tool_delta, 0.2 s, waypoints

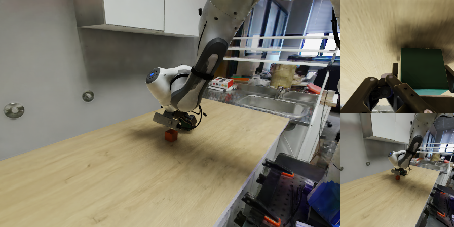R 95 354 771, 45 76 47, -72 1 69, 65. Camera 374, 1 36 93, 100 -2 0

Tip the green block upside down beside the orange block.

R497498495499499500459
